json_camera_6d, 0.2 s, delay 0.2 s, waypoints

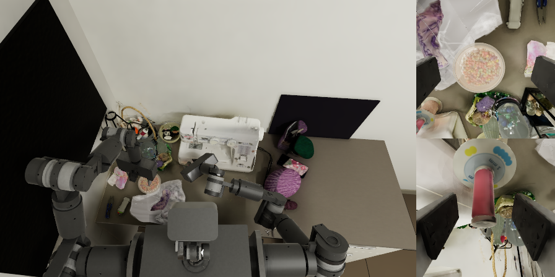R -89 128 1244, -42 0 91, -76 55 -35, 48. L -300 179 1118, -11 60 79, -95 -30 10, 85. Camera 1230, 0 -53 -85
{"right": {"position": [-0.089, 0.128, 1.244], "rotation": [0.498, 0.836, 0.231, -0.758, 0.549, -0.353], "gripper": 0.048}, "left": {"position": [-0.300, 0.179, 1.118], "rotation": [-0.304, 0.740, -0.599, -0.947, -0.305, 0.104], "gripper": 0.085}}

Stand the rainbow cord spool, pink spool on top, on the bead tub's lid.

{"right": {"position": [-0.042, 0.129, 1.180], "rotation": [0.497, 0.838, 0.225, -0.760, 0.545, -0.354], "gripper": 0.048}, "left": {"position": [-0.205, 0.146, 1.158], "rotation": [-0.297, 0.837, -0.459, -0.955, -0.271, 0.123], "gripper": 0.086}}
